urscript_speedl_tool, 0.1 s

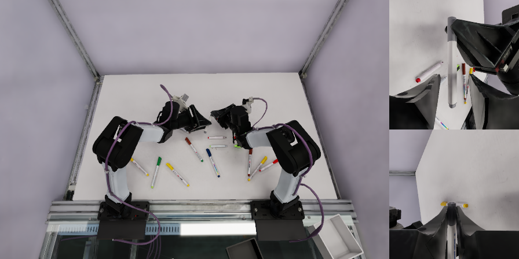R 80 868 588, -35 38 86, 48 86 -18, 11. L 34 865 529, 82 37 45, 47 -87 -15, 41. Camera 960, -1 87 50, 100 2 0

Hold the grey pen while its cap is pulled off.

speedl(in_tool([0.000, 0.000, 0.000, 0.00, 0.00, 0.00]), a=5) # right
rq_move(255) # right
speedl(in_tool([0.000, 0.000, 0.000, 0.00, 0.00, 0.00]), a=5) # left
rq_move(134) # left
